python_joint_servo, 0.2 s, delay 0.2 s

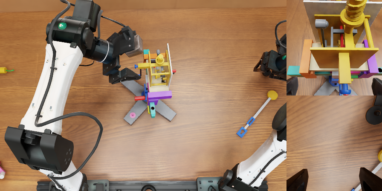R joints -28 121 105 -74 -15 -8, 384 -407 123, 14 21 -97, -30 -92 -25, 63. L joints -12 104 107 -78 48 67, 343 50 290, 1 -76 -65, -100 -5 4, 87. Camera 21 36 913, 34 -1 -94, -2 -100 0
right.servo_j([-0.491, 2.114, 1.835, -1.296, -0.256, -0.134])
right.gripper.move(0.063)
left.servo_j([-0.205, 1.820, 1.871, -1.357, 0.844, 1.175])
left.gripper.move(0.087)

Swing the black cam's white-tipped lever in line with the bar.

right.servo_j([-0.484, 2.342, 2.147, -1.387, -0.130, -0.036])
